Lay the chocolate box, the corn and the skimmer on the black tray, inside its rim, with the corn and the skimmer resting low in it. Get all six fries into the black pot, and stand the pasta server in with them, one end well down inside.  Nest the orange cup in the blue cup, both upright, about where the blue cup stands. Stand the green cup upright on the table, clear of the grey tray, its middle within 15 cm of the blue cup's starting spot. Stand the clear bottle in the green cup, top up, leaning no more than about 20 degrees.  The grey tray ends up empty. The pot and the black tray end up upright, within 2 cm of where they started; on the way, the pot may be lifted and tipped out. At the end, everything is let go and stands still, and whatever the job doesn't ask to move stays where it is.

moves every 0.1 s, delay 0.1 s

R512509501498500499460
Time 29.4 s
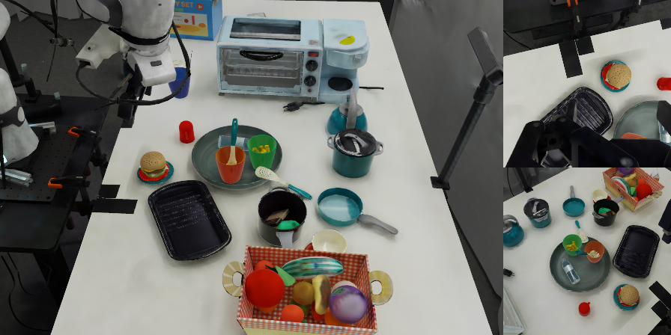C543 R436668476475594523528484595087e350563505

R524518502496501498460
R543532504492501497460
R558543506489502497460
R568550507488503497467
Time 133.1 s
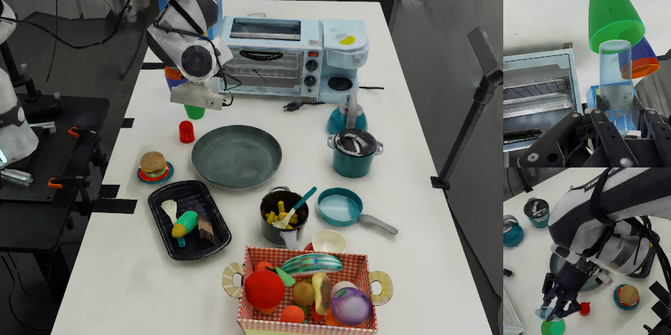C543 R458699568489555583401488495033e384577504

R484508520513489487490
R489520517508494492490
R493529512505497495490
R498538507503500497490
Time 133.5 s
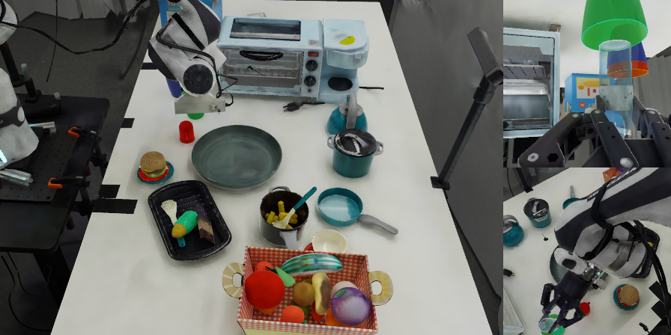C543 R454704572484548586401497483033e389581501

R501545504502501497490
R502543503501501497490
R502540503501501497490
R502527502
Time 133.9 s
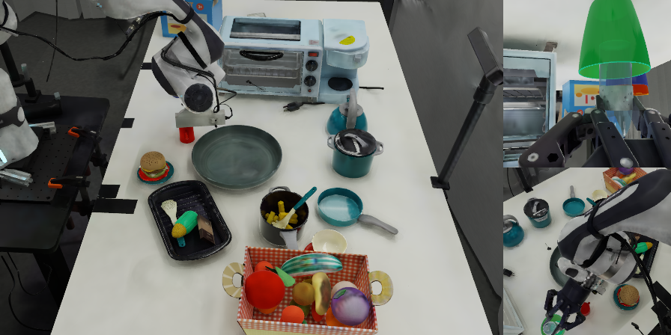C543 R453717572484546587401498483033e395589498

R502516502
R502507502e502503497
R502503501498501497490e499499498
R500501501498501497490
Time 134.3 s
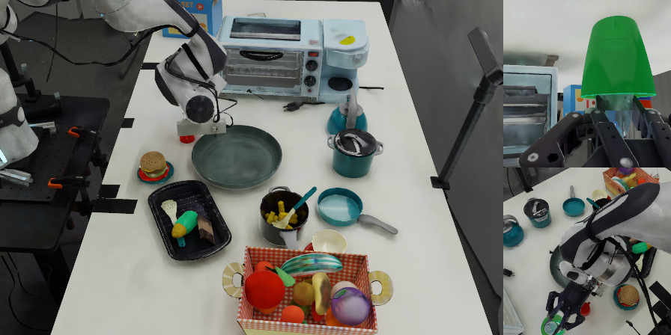C543 R454720572485546588401498484033e398592497

hold
R497500500499500498517
R496500499500500499517
R495500499500500500517
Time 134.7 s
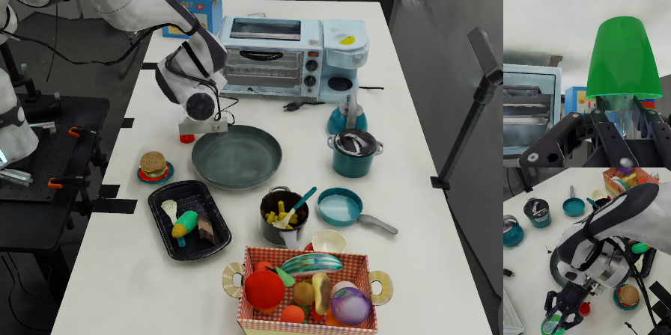C543 R455720573486547587401500484043e398592497

R495500499500501500511
R497499499
R498499500
R500498500
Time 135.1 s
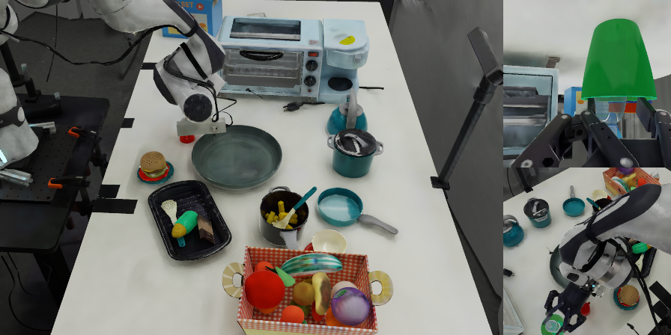C543 R454721572486547587401500484050e398592496

R501497501
R501497500
R500498500
hold
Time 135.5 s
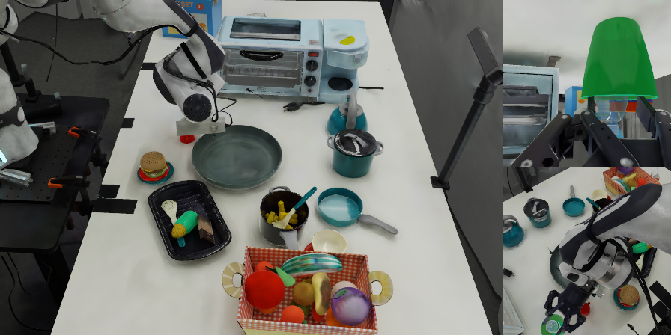C543 R454720573487546588401500485050e398591496

hold
hold
hold
hold
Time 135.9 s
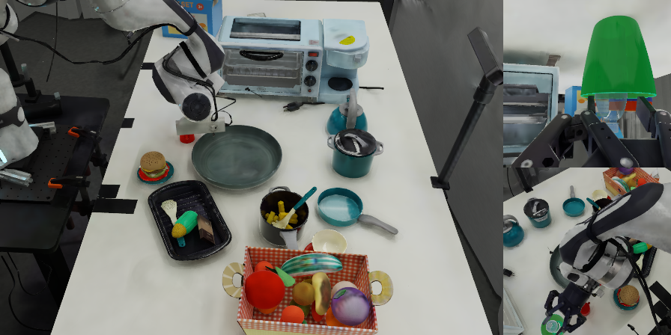C543 R454720573487547587401500485050e396590497

hold
R501488496
R502475492
R502461488
R500449485
R498451485
R496457486500499503500
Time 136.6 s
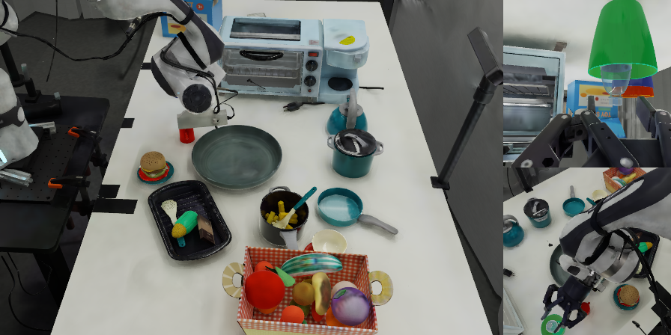C543 R456709569489547587401503485050e392585498

R493472491500499503500
R492485495500499504500
R492494498501498504500
R493497499501498504500
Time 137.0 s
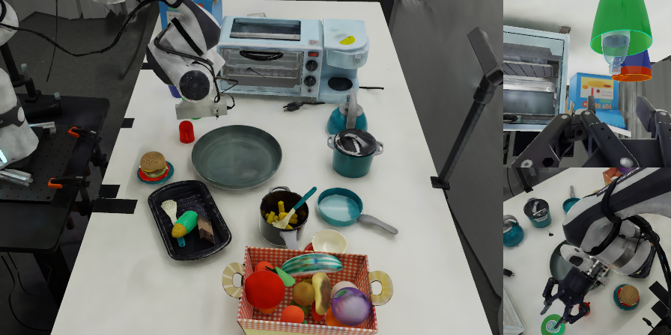C543 R456703567489548587401503486050e387580499

R495497499501499504500
R496497499501499504500
R497498498501499503500
R498499498
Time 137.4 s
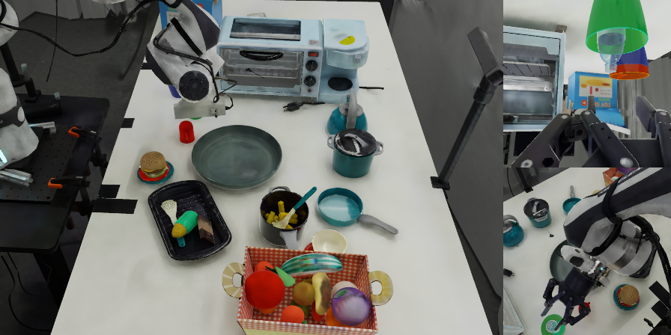C543 R455702567488547587401501486050e386580499

hold
hold
hold
R502500501
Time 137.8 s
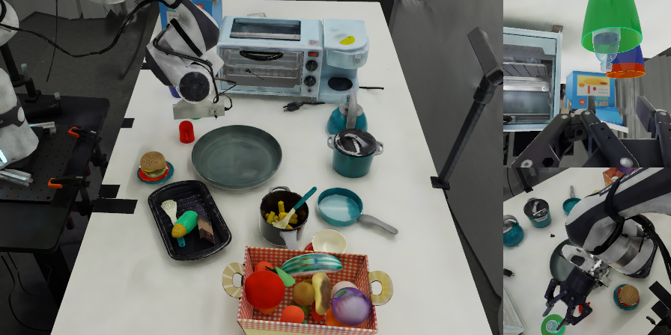C543 R454702567487547587401500485050e386580498

R502500501
R502500500
R502500500
R502500500
R502501500
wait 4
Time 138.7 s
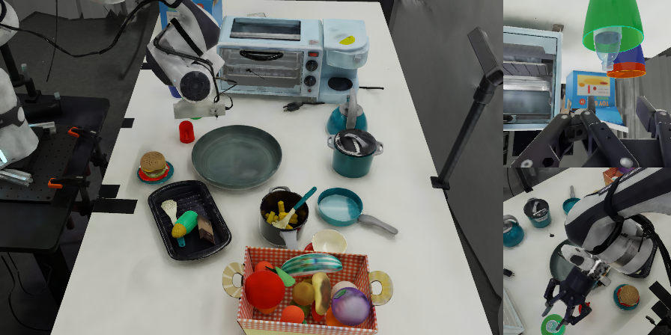C543 R455702567487547587401500485050e386580498

hold
hold
hold
hold
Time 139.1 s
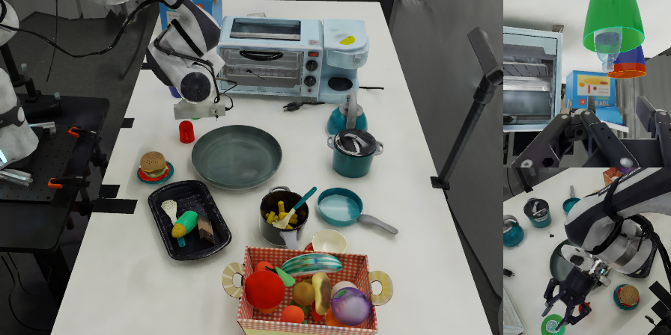C543 R455702567487547588401500485050e387580498

done
